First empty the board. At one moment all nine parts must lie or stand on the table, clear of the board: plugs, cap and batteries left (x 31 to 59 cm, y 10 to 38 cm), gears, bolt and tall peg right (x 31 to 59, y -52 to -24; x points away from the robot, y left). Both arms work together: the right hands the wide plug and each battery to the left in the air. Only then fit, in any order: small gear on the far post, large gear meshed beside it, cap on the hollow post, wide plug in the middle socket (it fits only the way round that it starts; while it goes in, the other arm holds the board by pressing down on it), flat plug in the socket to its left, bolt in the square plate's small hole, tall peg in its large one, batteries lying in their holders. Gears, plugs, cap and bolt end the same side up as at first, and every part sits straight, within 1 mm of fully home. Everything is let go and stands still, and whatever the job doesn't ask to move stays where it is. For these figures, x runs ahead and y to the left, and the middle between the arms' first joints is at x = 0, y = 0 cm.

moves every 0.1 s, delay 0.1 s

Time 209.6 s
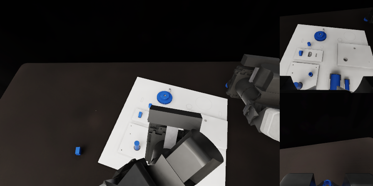C554 R580620352511538592599502487013 L513611290520561576597496477043

R462488500506494499490 L460499500501494500500
R463488499506494499490 L461498500502495500500
R459489498507494499490 L454502497502494500500
R466488499506495499490 L461502498502495501500
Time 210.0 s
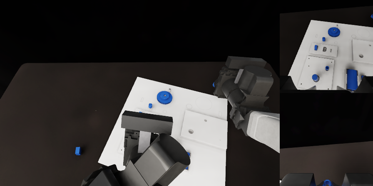C554 R568620352504536593600503495013 L500613289514562577599498483043

R465486500507495499490 L461503498502496501500
R465484501508495499490 L461503498502496501500
R462486500508495499490 L454505497501495502500
R468489499506496499490 L462503498501496502500
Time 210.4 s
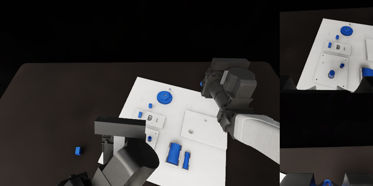C554 R556620353497532595600503503013 L488614288509561579599499490043

R465490499506496499490 L463503498502497501489
R464492500506496499490 L461504497502497501489
R460495500506495499490 L455506496502496501500
R470498498505496499490 L467503498501498500506
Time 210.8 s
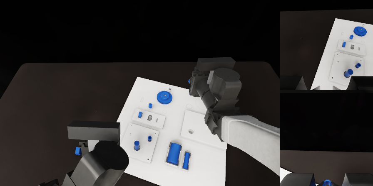C554 R544617354490526596600502510013 L475615287503560580600500496030

R473504498504496499490 L470505498501499500500
R477510498503496499490 L468507497501499499500
R474514499503496499490 L460511495501498500500
R479515497501497499490 L470509495
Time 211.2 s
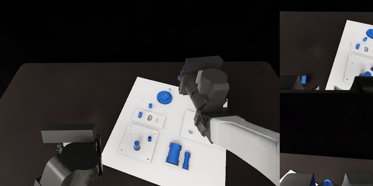C554 R535615355484520597599501516013 L463616287498558582600500502031

R482519496 L478513496501500500500
R489521496 L483518497501501499500
R493523497 L481523496501500499500
R495524496 L483519497
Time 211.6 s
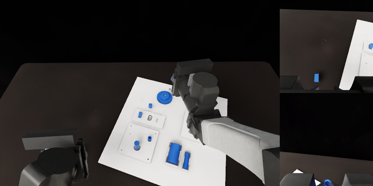C554 R530617355481518597598501519013 L454620286495557582600500507031

R496523495 L490513499502501499500
R497520495 L494509500502501498500
R499518496 L494509500
R499517495 L494510498
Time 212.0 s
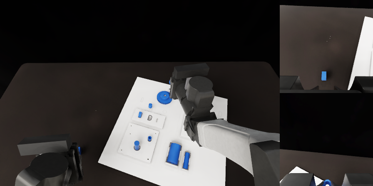C554 R529621355481518596598501519013 L450625286493556582600500509031

R499518495 L497508498
R499519494 L499506497
R499518495 L500504497
R499520494 L499505497
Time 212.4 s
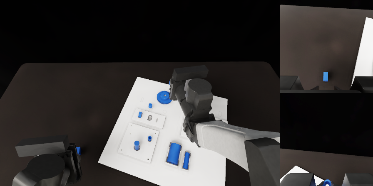C554 R529623356481518597598501519013 L449626286493555583600499510031

R499520494 L499506496
R499518494 L499506496
R499516494 L499505496
R499513495 L499503497
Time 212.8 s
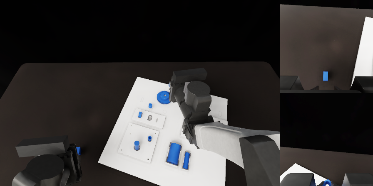C554 R529626355481518597598501519013 L449627286494556583600499508031

R499511495
R499511495
R499512494
R499511495
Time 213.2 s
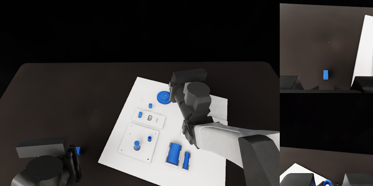C554 R529626355482518597598501519013 L449627285495556583600499507031

R499508496
R500503499
hold
R500498501
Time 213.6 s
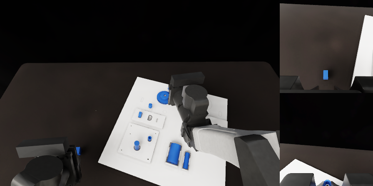C554 R528629354482520596598501518013 L449627285495556583600499507031

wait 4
R500502499499500499490 L499503509501499501500
R500506498498499499490 L498505517
R500506498 L498505517
R500509497497499499490 L499505519
